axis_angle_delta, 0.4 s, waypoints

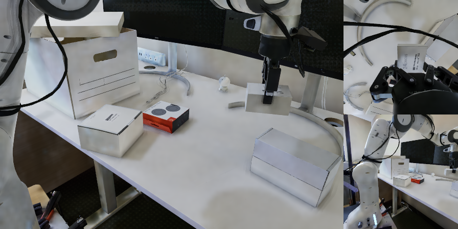R 638 -199 161, 0 0 -100, -82 -57 0, 79. Camera -13 -528 472, 59 65 -48, 74 -67 0

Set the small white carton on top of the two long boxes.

position: -6.0 -8.7 0.2; rotation: -0.01 0.00 -1.00 20.8; gripper: 7.8
